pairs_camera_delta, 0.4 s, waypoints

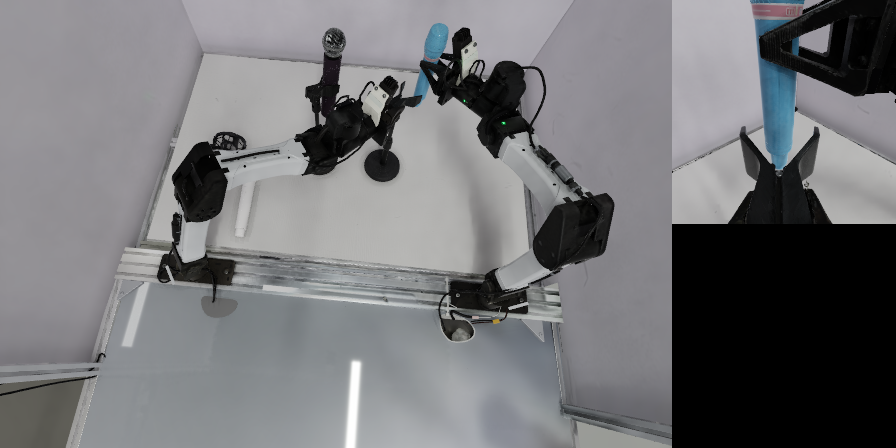R 213 -367 806, -66 -69 29, -75 63 -21, 34. L 141 -280 847, 74 -58 35, 67 70 -25, 28. Camera 986, 1 -35 -94

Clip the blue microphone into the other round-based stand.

R: position x=-1 y=-1 z=-2 rotation rx=+0.2 ry=-0.2 rz=+0.0 grip=-34 | L: position x=+0 y=+0 z=+0 grip=-28
